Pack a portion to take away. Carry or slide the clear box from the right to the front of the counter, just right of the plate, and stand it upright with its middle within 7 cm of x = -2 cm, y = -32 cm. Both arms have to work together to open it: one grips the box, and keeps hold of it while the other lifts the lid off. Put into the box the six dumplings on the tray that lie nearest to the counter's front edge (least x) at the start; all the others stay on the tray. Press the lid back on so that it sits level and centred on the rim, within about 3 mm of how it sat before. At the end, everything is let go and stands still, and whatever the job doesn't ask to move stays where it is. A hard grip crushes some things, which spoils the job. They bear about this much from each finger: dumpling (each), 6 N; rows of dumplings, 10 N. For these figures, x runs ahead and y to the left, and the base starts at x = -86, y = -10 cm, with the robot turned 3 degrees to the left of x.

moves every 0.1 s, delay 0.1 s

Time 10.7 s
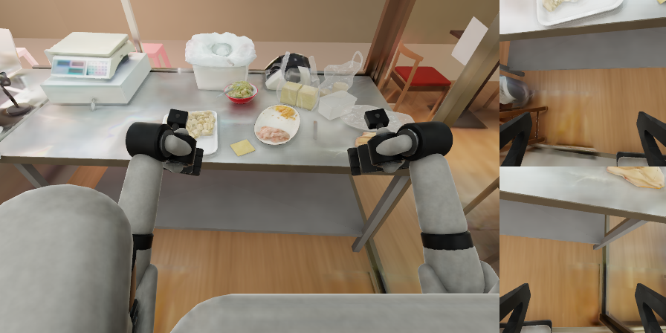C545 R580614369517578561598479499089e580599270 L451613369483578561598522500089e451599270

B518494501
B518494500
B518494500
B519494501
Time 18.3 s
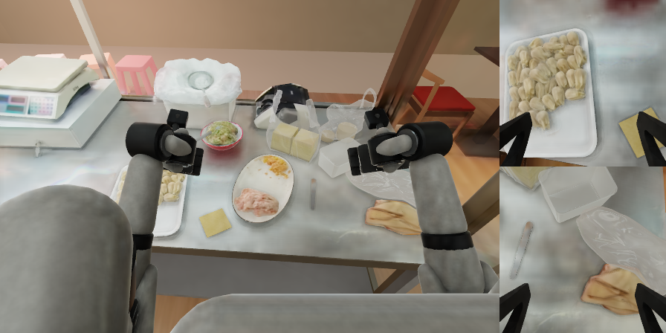C545 R580611369518578560598479499089e580597270 L452611369483578561598522499089e452597270

B519494501
B519494501
B519494501
B518494501
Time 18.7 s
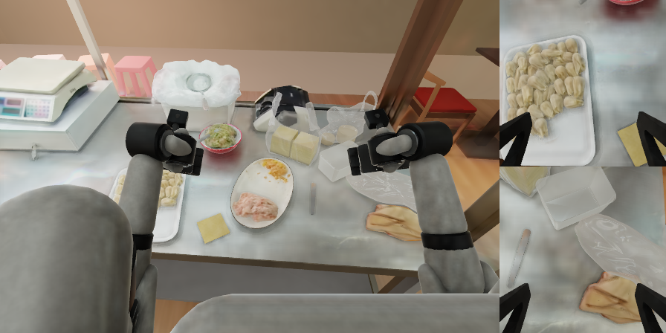C545 R580615371517578561598479500089e581601272 L452614370483578561598522501089e453600271

B518494501
B518494501
B518494501
B518494501
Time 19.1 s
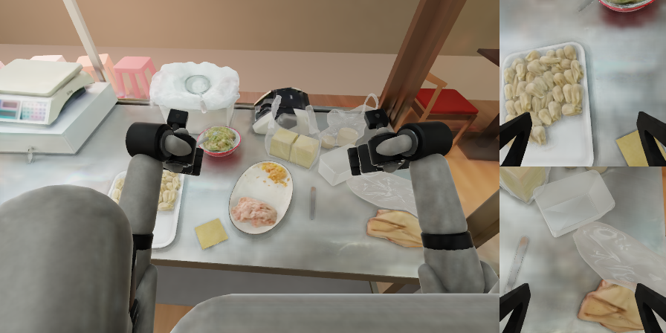C545 R579615368518578560598479499089e579601269 L451614368483578561598522499089e451600269

B518494501
B518494501
B518494501
B518494501
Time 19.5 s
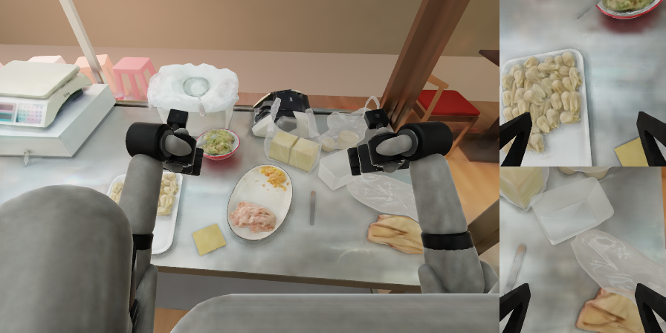C545 R577615370518578560598479498089e577601272 L449615371483578561598522499089e448601272

B518494501
B519494501
B519494501
B514495500
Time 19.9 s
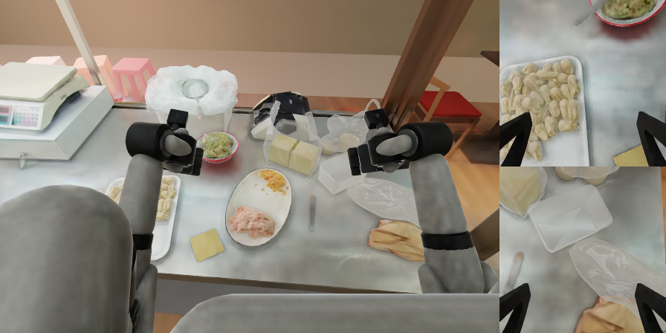C546 R578615367516578561598479500089e580601268 L449614365482578560598522501089e451600266

B509496500
hold
hold
hold
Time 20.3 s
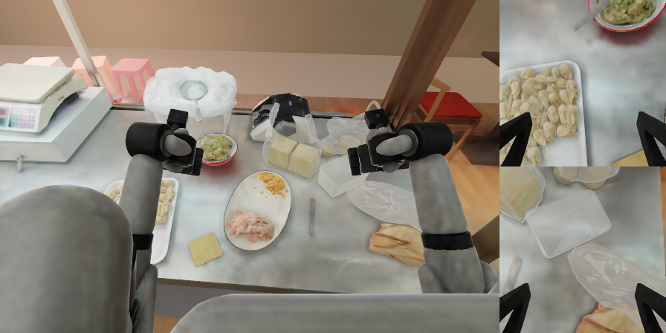C545 R580614368518578560598479499089e580600270 L451614369483578561598522499089e451600270

hold
B504496500
B508493500
B511490500
B513488500
B513487500
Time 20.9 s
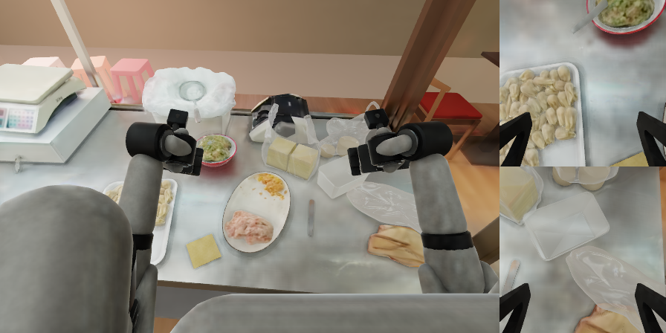C545 R577611367518578560598479498089e577597269 L448610368483578561598522499089e448597269

B513487500
B510490500
B507494500
hold
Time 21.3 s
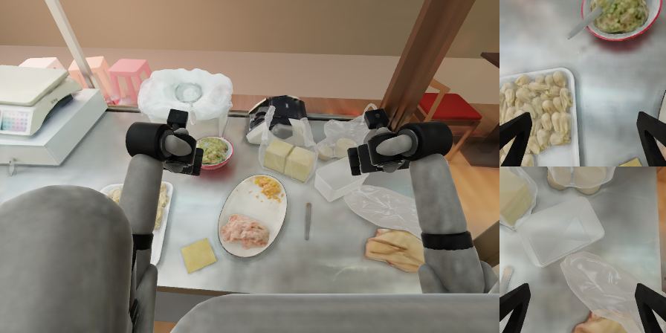C545 R579620367517578561598479499089e580606268 L451620367483578561598522500089e451606268

hold
hold
hold
R500510504501501505500
R499521508502503510500
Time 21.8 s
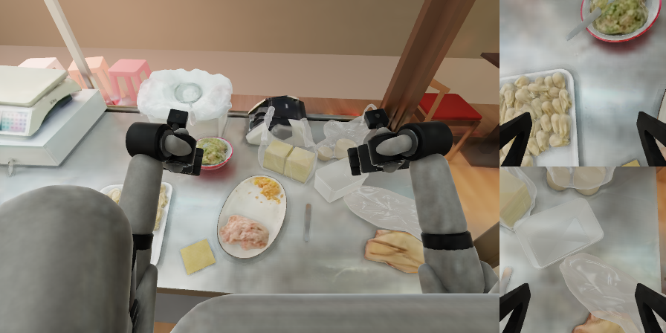C545 R580616368517577562598480498089e580602268 L452615367483578561598522499089e452602268

R499528509501504513500
R496529508501504513500
R496524509502504512500e478507499
R495520508501503511500e477507500
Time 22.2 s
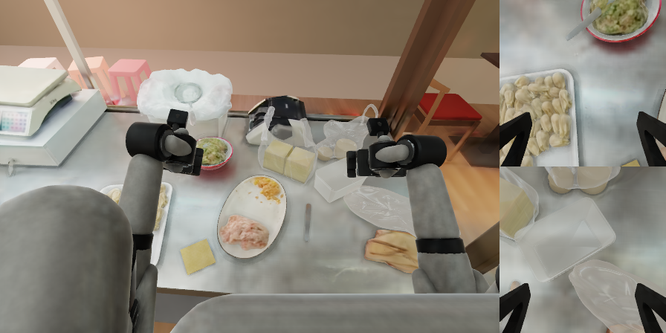C545 R581626372510578562600494492089e577604267 L452615367483578561598522499089e452602268

R497516506501503509500
R497508504501501505500
R499507503501501504500
R499508504501501504500
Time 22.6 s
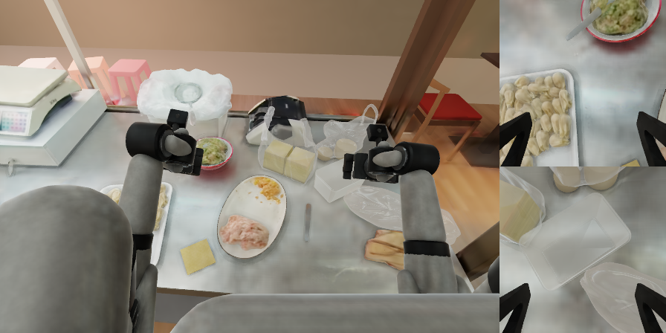C545 R580631374504577563599504489089e571605267 L452615367483578561598522499089e452602268

R499509503500501504500e489501501
R498508502500501504500e488502501
R498507502501502505500
R499508502501501504500
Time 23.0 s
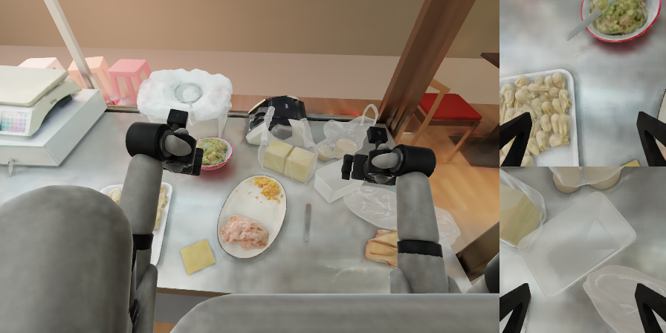C545 R580634375502577564599508487089e568606268 L452615367483578561598522499089e452602268

R499508502500501504500
R498504501
R498500501
R498498502
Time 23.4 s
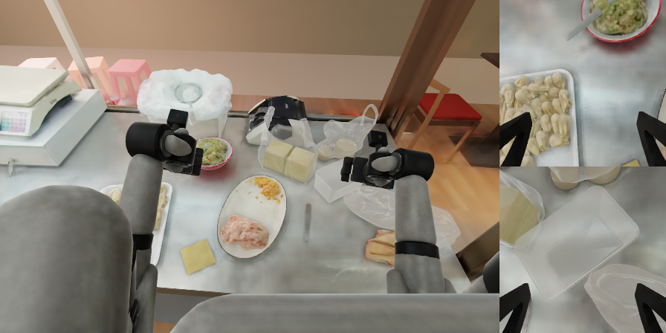C545 R580637376501577563598511485089e567606268 L452615367483578561598522499089e452602268

R498498501
R498498501
R499498501
R499498501
hold
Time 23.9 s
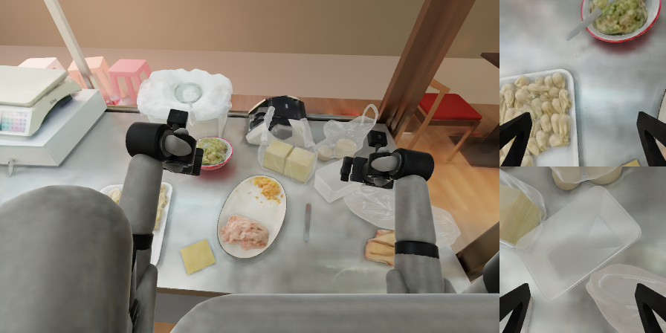C545 R580637376500577564598512485089e567606269 L452615367483578561598522499089e452602268

R502508510
R504516520
R506521523
R507516525
R505515517
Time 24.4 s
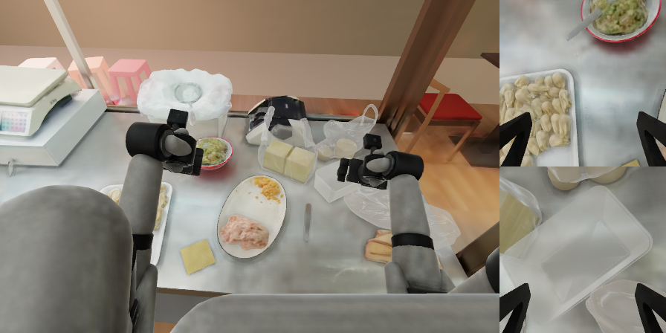C545 R581646384498577563598514485089e568604272 L452615367483578561598522499089e452602268

R503514508
R502513503
R501514500
R501511499
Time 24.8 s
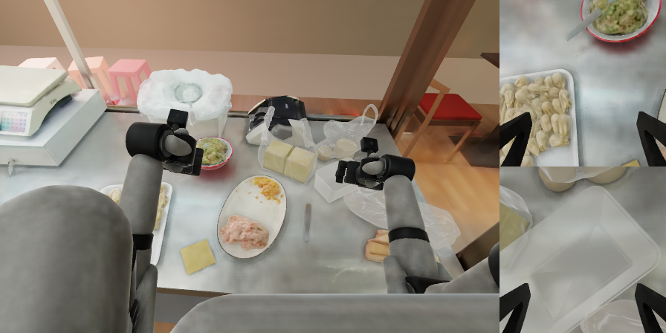C545 R582652386499577564598514485089e568602275 L452615367483578561598522499089e452602268

R501510497
R500509495
R500510494
R500509494
